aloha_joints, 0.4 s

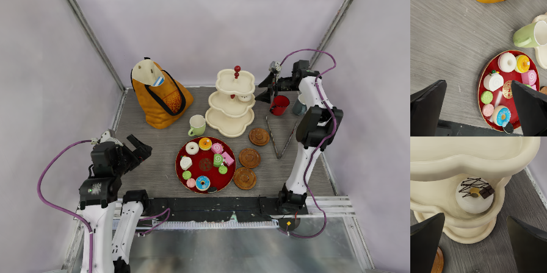R joints -10 128 118 -55 -69 -64, 508 -238 203, 30 90 -32, 95 -31 2, 81. L joints 3 26 46 -56 2 -34, 175 289 217, 80 1 -60, 36 -81 47, 86. Camera -116 16 854, 50 2 -87, -1 -100 -2
[0.060, 0.462, 0.802, -0.972, 0.040, -0.600, 1.00, -0.167, 2.229, 2.062, -0.953, -1.199, -1.117, 0.94]

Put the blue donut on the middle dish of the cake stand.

[0.060, 0.462, 0.802, -0.972, 0.040, -0.600, 1.00, -0.190, 1.941, 1.653, -0.797, -1.112, -1.020, 0.95]
